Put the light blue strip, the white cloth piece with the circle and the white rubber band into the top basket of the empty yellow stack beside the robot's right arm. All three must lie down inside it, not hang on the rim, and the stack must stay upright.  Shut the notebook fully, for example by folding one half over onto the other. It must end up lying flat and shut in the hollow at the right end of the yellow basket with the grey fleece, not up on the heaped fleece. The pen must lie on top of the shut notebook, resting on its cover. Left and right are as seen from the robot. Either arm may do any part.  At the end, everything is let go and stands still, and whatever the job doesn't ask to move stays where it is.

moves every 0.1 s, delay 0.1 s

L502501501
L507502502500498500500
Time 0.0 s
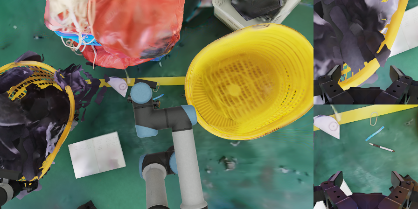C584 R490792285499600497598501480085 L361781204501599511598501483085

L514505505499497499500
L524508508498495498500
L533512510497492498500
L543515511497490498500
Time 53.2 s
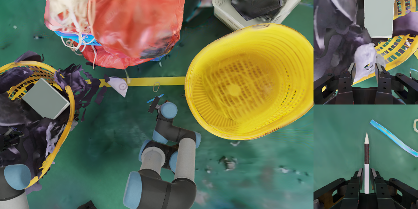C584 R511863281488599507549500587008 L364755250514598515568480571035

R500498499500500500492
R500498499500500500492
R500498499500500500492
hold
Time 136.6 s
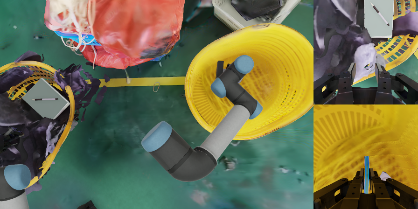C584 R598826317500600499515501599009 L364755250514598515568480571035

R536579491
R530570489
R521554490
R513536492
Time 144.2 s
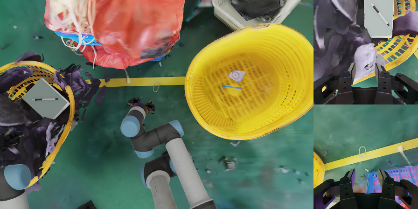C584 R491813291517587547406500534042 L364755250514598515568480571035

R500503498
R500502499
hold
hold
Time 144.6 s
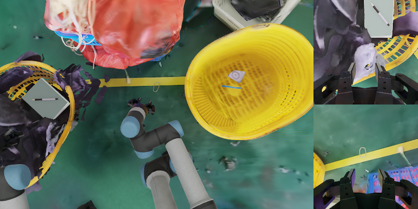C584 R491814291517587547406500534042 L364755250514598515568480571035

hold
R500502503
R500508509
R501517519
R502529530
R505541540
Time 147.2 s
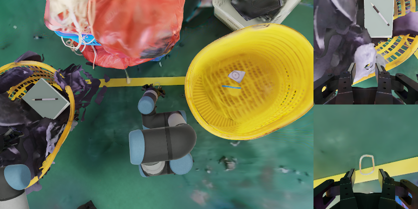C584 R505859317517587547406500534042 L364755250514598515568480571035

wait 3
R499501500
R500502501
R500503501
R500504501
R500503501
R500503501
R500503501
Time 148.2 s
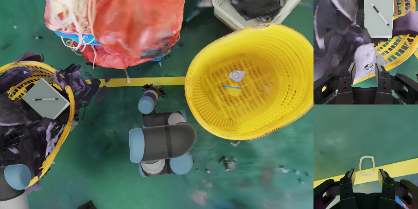C584 R505860317517587547406500534042 L364755250514598515568480571035

R500503502
R501504502
R501504502
R501504502
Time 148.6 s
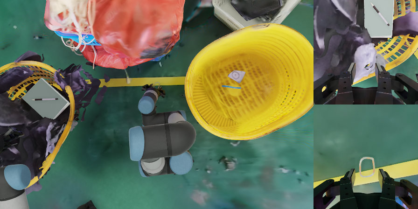C584 R505861317517587546406500534042 L364755250514598515568480571035

R501503502
R500503502
R500502502
R500502502
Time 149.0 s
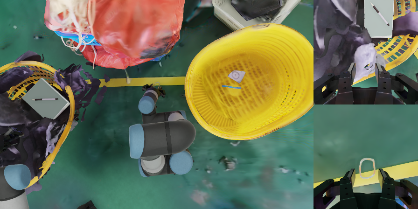C584 R505862318517587546406500534042 L364755250514598515568480571035

R500501502
hold
hold
hold
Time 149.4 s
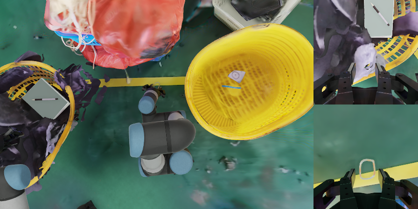C584 R505862318517587547406500534042 L364755250514598515568480571035

hold
hold
R500500501
R500501500
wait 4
R500501499
R501501498
R501501498
R500501498
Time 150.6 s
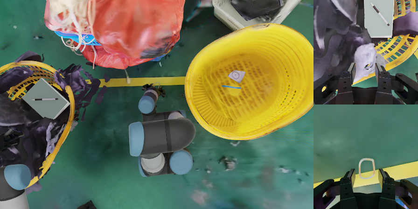C584 R505863318517587547406500534042 L364755250514598515568480571035

hold
hold
hold
R500501500
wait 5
R500499500
R500498501
R500498501
R500498501
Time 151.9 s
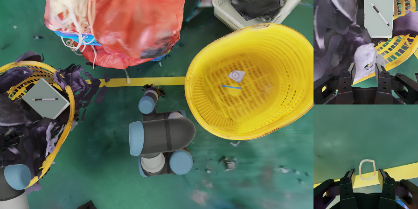C584 R506863318517587547406500534042 L364755250514598515568480571035

R500498501
R500498501
R500498502
R500498502
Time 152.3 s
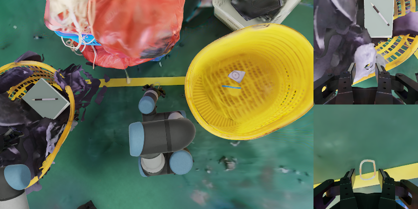C584 R506863318517587546406501534042 L364755250514598515568480571035

R500499502
hold
hold
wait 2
R500500500500500500460
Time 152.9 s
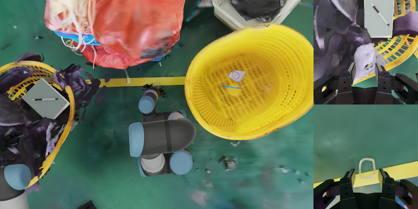C584 R506862318517587547406500534042 L364755250514598515568480571035

R500500500500500500460
R500500499500500500460
hold
R500500499500500500465
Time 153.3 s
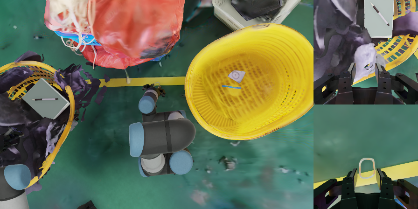C584 R506862318517587547406500534028 L364755250514598515568480571035

R500501499500500500472
R500501499500500500472
R500501499500500500472
hold
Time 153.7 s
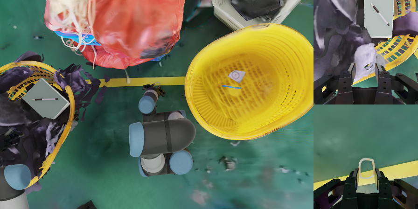C584 R506862318517586547406500534028 L364755250514598515568480571035

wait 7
R500492499
R500484498
R499468490498505502490
R499455482497509504490
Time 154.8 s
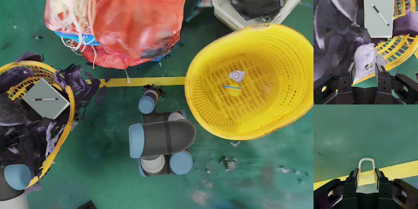C584 R506861318517587547406500535028 L364755250514598515568480571035

R498439472496514506490
R497428464495518507490
R497419459494521508490
R498435467495517506490
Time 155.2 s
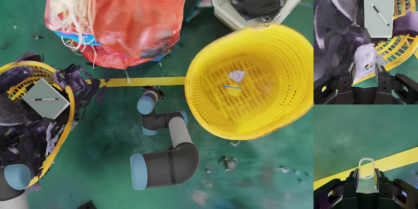C584 R505847311518590541411497546028 L364755250514598515568480571035

R498433465495517507490
R499429464495518507490
R500422462494520508490
R500436470496516506490
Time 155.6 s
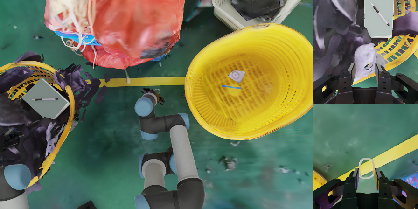C584 R504831302518592533419495559028 L364755250514598515568480571035

R505431472495518507490
R509427473495520508490
R517419477494522509490
R515434483495518507490
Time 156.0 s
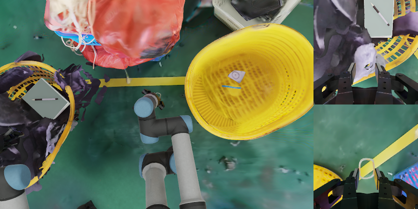C584 R506815295517595526430493571028 L364755250514598515568480571035

R520430486495520508490
R527428492494521508490
R535421497494523509490
R530436499495518507490
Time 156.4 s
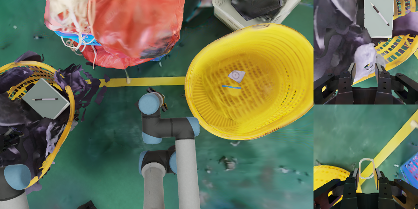C584 R511798293515597518444493582028 L364755250514598515568480571035

R536436504495519507490
R541435509495519507490
R548432515494521508490
R555428519493522509490
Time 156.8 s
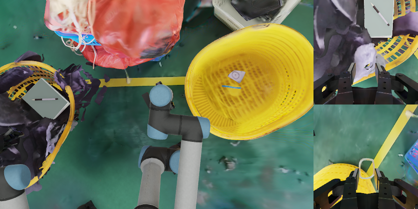C584 R520783294511599511458494591028 L364755250514598515568480571035

R544444516495517507490
R546443517495518507490
R548442518495518507490
R548442519495518507490
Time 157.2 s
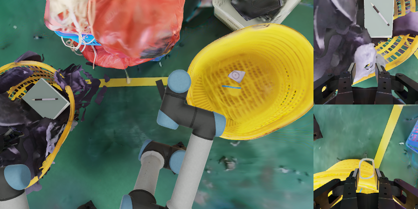C584 R531769298506600505473497596028 L364755250514598515568480571035

R548442519495518507490
R536456515496514505490
R525469510497509503490
R514482505499505502490
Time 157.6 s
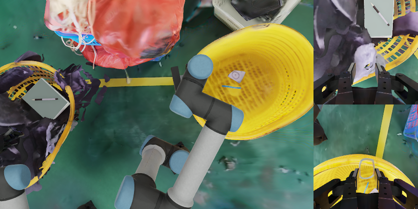C584 R542757302501600500486500599028 L364755250514598515568480571035

R507490502
R503494501
R502496500
R501497500
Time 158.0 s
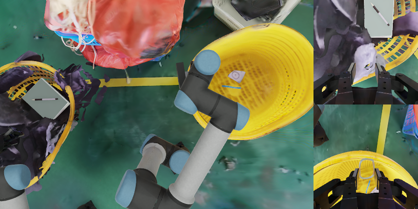C584 R544755302500600500488500599028 L364755250514598515568480571035

hold
hold
hold
hold
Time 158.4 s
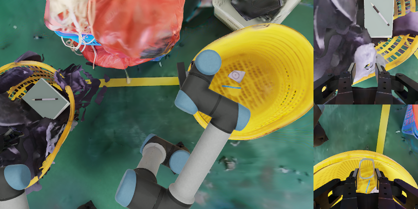C584 R544754302500600500488500599028 L364755250514598515568480571035

R502504503
R511515511
R525532523
R542554536
R558577545
R572599549
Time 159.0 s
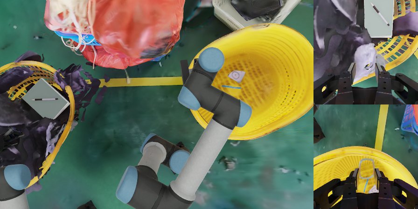C584 R551762309500600501488499599028 L364755250514598515568480571035

R559583538
R565597534
R570609527
R556590519
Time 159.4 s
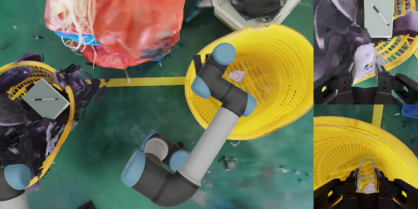C584 R567784318500600501488499599028 L364755250514598515568480571035

R560603512
R560612503
R547591499
R547600492
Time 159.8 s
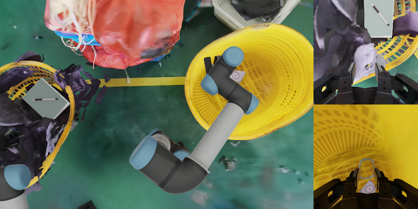C584 R582808321500600501488499599028 L364755250514598515568480571035

R543601484
R540604478
R534598474
R526584474
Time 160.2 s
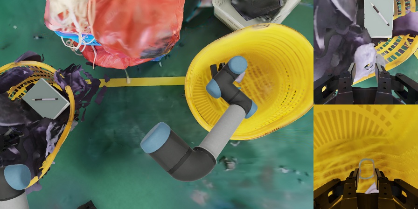C584 R593831318500600501488499599027 L364755250514598515568480571035

R517564478
R510542484
R505525489
R501514493
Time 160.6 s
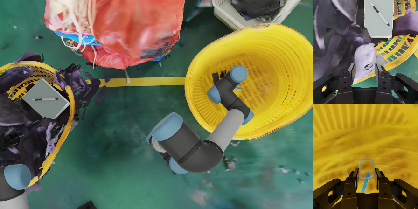C584 R597845313500600501488499599027 L364755250514598515568480571035

R500508496
R499505497
R499504498
R498503499
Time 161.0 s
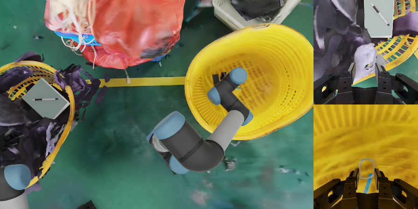C584 R597847312500600501488499599027 L364755250514598515568480571035

R499502499
hold
hold
hold
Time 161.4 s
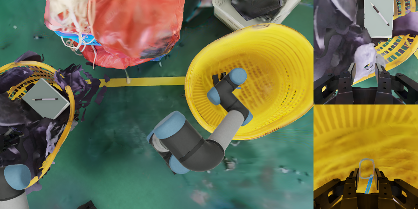C584 R597847312500600500488500599027 L364755250514598515568480571035

hold
R500499500500501500528
R500498500500501500528
R500491500500500500528
R500484500500500500528
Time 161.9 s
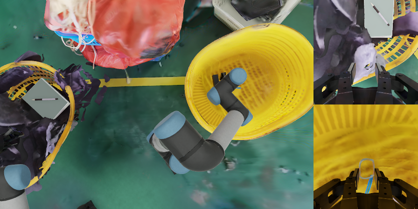C584 R597847312499600500489500599027 L364755250514598515568480571035

R499467500500500499528
R498453500500500499514
R497435499
R496422499
